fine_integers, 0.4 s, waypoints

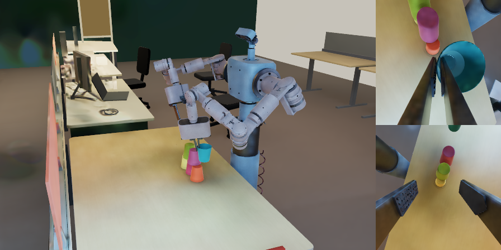R 364 -90 302, -12 41 -90, 96 27 -1, 74. L 391 191 223, -24 -27 -93, -92 36 13, 5. Camera 992 1674 932, -33 -88 -34, -94 35 0
36377,-9049,30247,-16734,-21983,-3686,7422,39106,19140,22261,15910,-22776,1235,544

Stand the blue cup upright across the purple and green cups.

36555,-15867,34625,-16784,-21826,-3842,7185,39242,12215,26728,16312,-22461,1340,0
